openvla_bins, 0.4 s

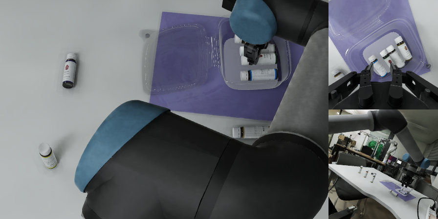R 195 -125 1118, -1 49 87, 52 -74 42, 39. Camera 1007, 0 -48 -88

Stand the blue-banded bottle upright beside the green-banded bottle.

129 132 122 129 97 71 117
